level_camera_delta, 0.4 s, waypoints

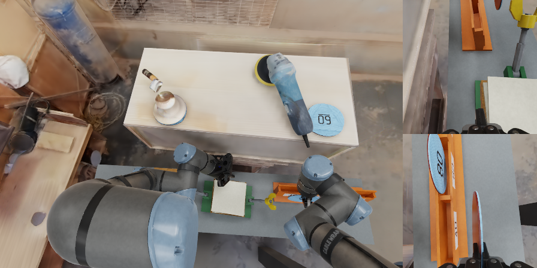R 383 896 65, 24 95 -19, -12 -16 -98, 5. L 101 935 153, 60 79 -13, -12 -7 -99, 0. Camera 1770, -3 94 35, 100 3 0

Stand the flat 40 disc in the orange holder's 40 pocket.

R513491520493500530495 L500500500500500500500
